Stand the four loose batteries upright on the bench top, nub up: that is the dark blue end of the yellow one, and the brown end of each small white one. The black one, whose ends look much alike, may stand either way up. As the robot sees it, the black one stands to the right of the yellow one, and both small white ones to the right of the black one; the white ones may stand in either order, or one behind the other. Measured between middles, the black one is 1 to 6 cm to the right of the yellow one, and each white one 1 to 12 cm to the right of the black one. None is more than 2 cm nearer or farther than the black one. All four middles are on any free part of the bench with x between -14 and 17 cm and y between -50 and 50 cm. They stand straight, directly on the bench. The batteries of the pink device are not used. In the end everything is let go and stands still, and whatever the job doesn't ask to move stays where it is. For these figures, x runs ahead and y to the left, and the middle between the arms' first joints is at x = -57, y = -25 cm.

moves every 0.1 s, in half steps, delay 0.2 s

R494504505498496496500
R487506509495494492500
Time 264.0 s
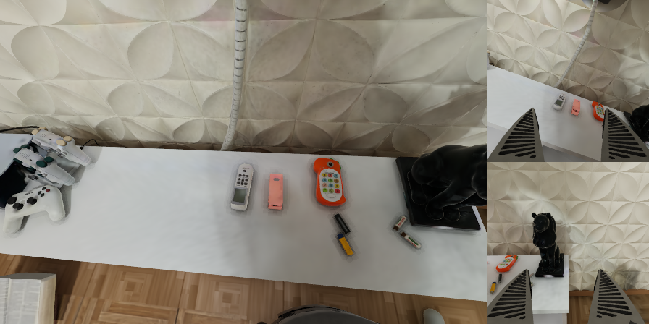C561 R623583224508537592600500492119e586537068 L488584235506539592596471506119e492534074

R476510518492486483500
R464514525490480475500
R458514530489476471500
R457514532489474471500
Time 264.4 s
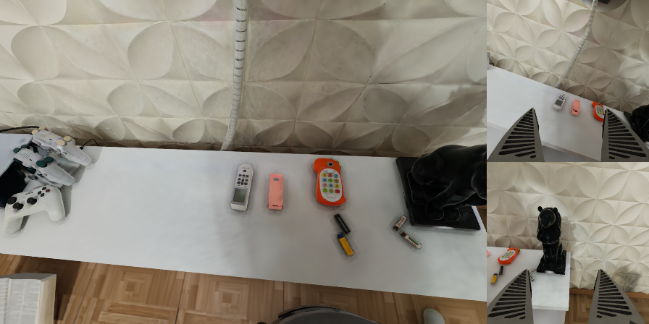C561 R620585226505541591600491499119e591540069 L488584235506539592596471506119e492534074

R455516534489472471500
R455514534491472471500
R457512534492472473500
R457514534492470473500
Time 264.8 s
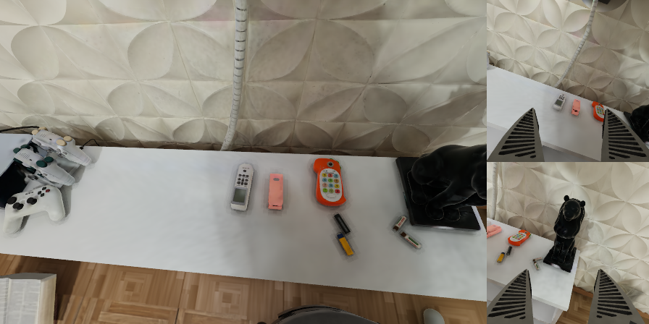C561 R611590231498549587594472518119e608550075 L488584235506539592596471506119e492534074

R459512534493470470500
R461514534493470470500
R465514533493470470500
R469512535495470470500
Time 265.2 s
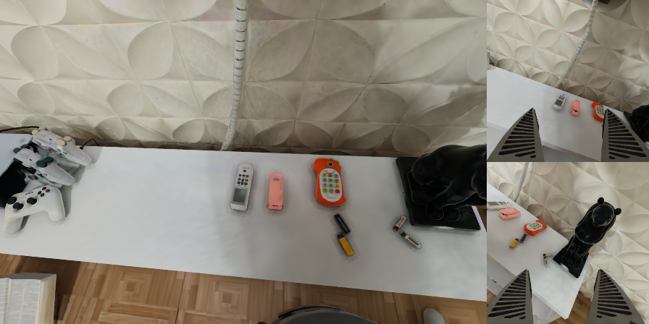C561 R602594237490556582582458539119e627559089 L488584235506539592596471506119e492534074

R471510535496470472500
R473510537498470472500
R473510537498468472500
R473510535498468474500
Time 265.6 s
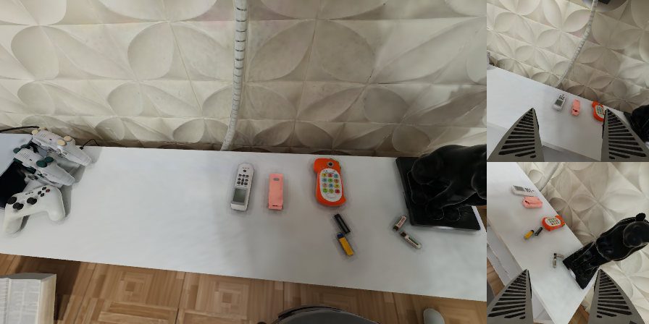C561 R593599242482564575559446560119e646561113 L488584235506539592596471506119e492534074

R475508534498468474500e545480594
R475508534498468474500e536478591
R474502541502468476500
R476500542502468476500
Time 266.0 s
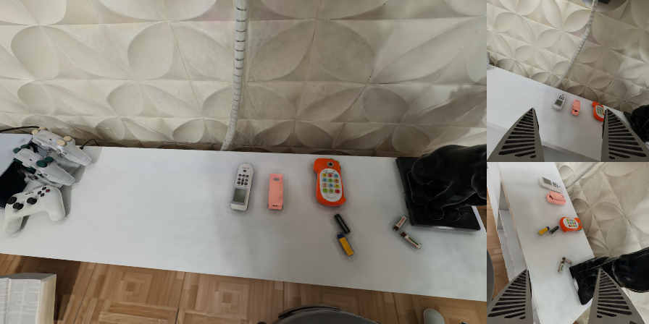C561 R586604245478570568537442573119e656558130 L488584235506539592596471506119e492534074

R477500540502466478500
R480494544504466478500
R477504534502466478500
R475500534502466478500
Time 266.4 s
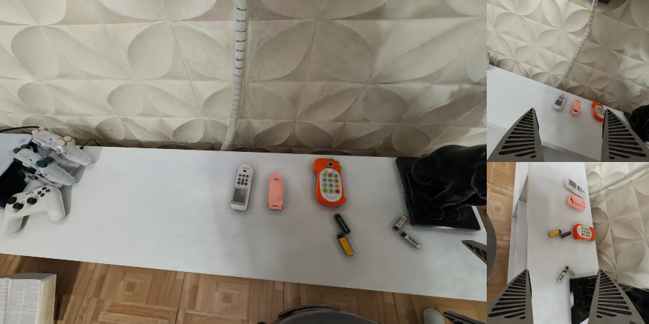C561 R580607250473575560509440579119e661553145 L488584235506539592596471506119e492534074

R473502533502466478500
R471500533502466480500
R472502529502466480500
R472504527502466480500
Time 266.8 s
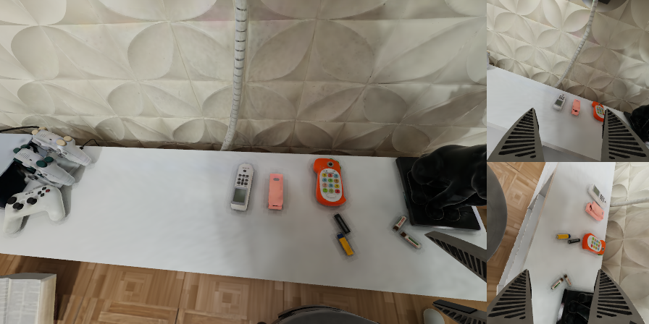C561 R575610254472581552479442579119e661551156 L488584235506539592596471506119e492534074

R472504523500464480492
R474504522500464480492
R476504522502464480488
R474504520502464482492
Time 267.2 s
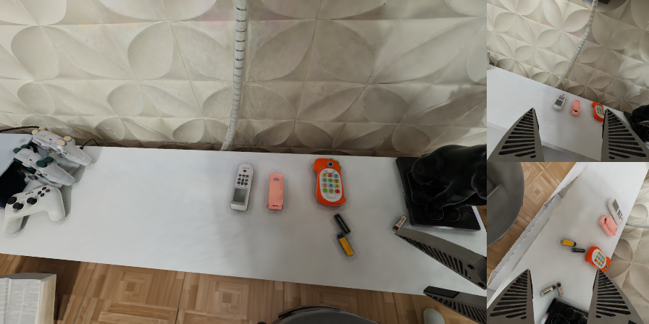C561 R570613258472585544453448571113e658549166 L488584235506539592596471506119e492534074

R476504518500464480488
R478504518500464480491e480472566
R476500520500464482487e480464566
R478492526500466482492
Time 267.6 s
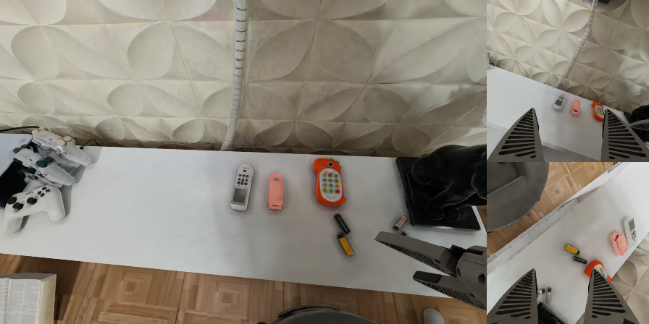C561 R565616260474590536429457556095e653548177 L488584235506539592596471506119e492534074

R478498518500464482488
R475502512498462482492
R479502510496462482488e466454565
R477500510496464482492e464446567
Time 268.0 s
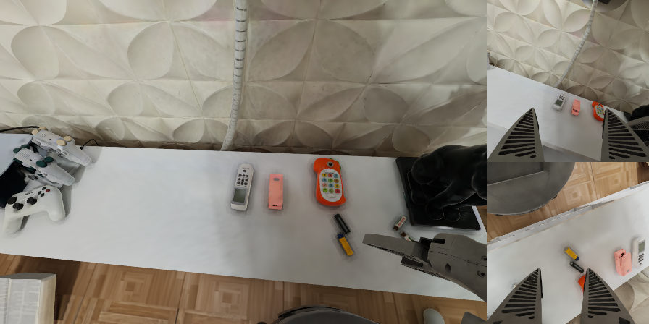C561 R561618263479594528411470534076e647541190 L488584235506539592596471506119e492534074

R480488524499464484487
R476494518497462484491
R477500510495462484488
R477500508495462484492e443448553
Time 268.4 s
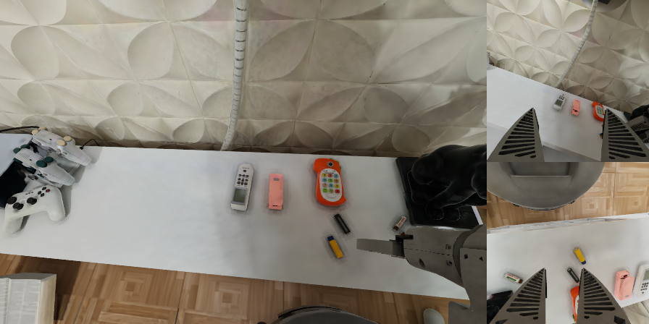C561 R557619265485597519402483510058e639533201 L488584235506539592596471506119e492534074

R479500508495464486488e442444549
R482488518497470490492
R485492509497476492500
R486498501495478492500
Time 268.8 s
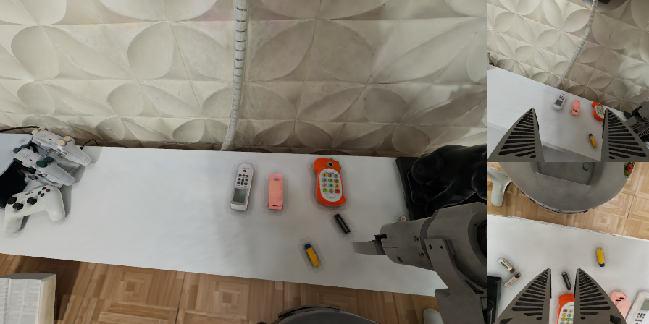C561 R554621266490599513401492489043e629527209 L488584235506539592596471506119e492534074

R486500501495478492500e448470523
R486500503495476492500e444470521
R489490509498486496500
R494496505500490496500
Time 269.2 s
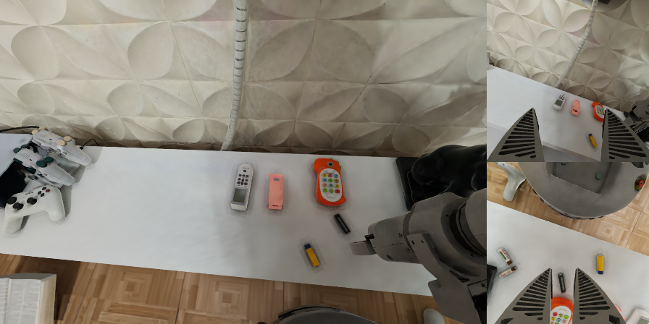C561 R552622266494600508404496474041e620523213 L488584235506539592596471506119e492534074

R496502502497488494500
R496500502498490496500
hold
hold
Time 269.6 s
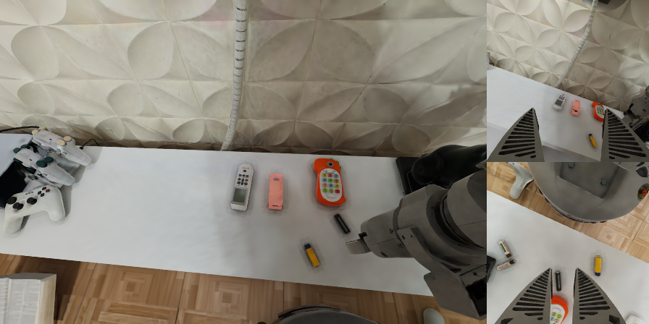C561 R550621267496600505406498465041e613521215 L488584235506539592596471506119e492534074

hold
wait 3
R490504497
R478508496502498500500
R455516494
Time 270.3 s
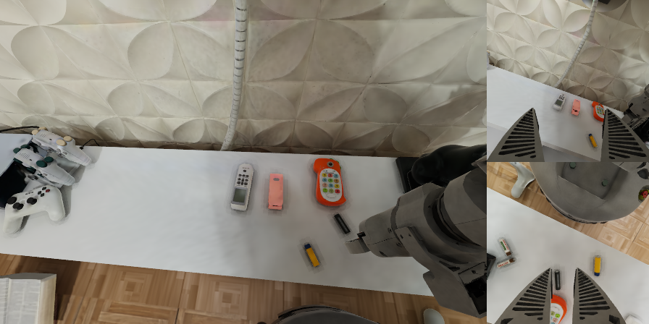C561 R550621267497600505406499465041e611521215 L488584235506539592596471506119e492534074

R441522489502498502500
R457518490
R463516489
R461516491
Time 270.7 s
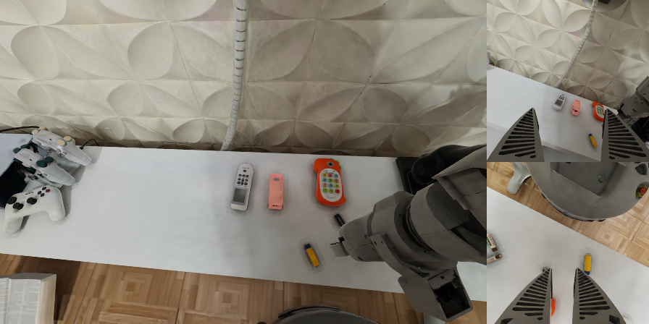C561 R542623267496600507407499463041e606522215 L488584235506539592596471506119e492534074

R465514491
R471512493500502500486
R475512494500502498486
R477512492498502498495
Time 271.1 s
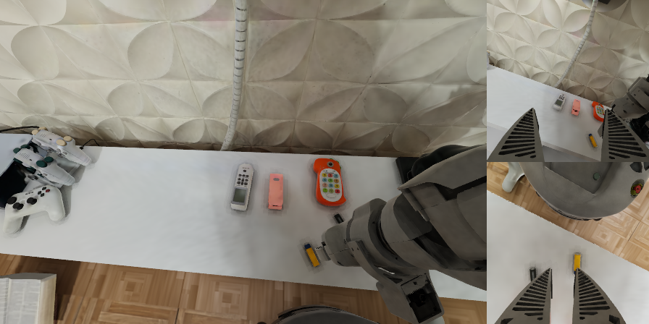C561 R535625266496600507407499463037e600524214 L488584235506539592596471506119e492534074

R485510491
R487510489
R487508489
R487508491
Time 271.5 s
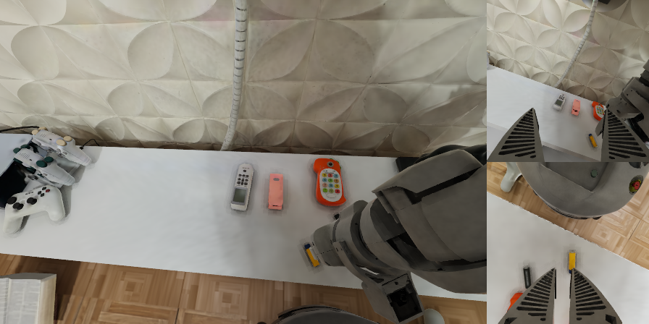C561 R532627266497600507407500464027e595525213 L488584235506539592596471506119e492534074

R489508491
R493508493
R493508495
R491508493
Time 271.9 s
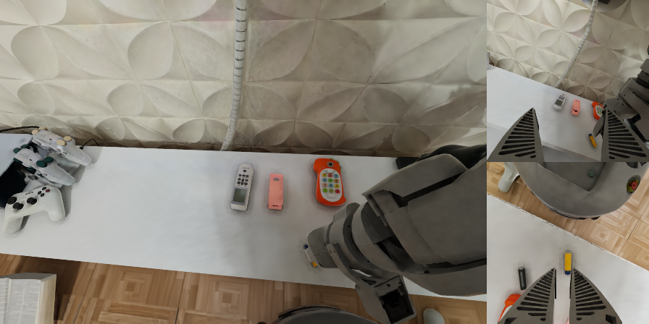C561 R530627265497600507407500464027e593525212 L488584235506539592596471506119e492534074

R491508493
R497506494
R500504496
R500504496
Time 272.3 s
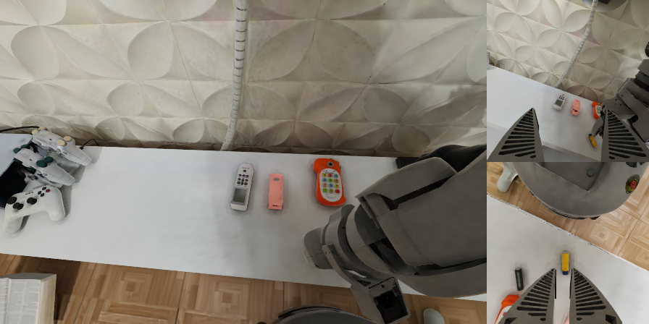C561 R529628265497600507407500464027e591526212 L488584235506539592596471506119e492534074

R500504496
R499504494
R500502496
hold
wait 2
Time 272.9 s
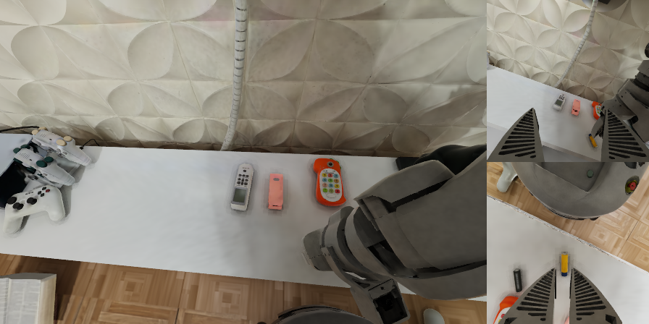C561 R529628264497600506407500464027e591526212 L488584235506539592596471506119e492534074

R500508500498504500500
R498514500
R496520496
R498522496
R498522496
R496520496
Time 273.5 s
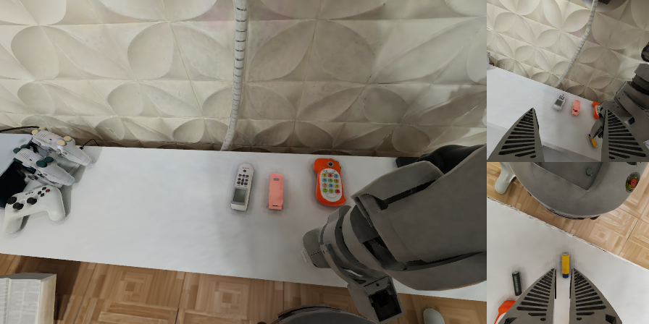C561 R529631265497600506406499466027e589528211 L488584235506539592596471506119e492534074

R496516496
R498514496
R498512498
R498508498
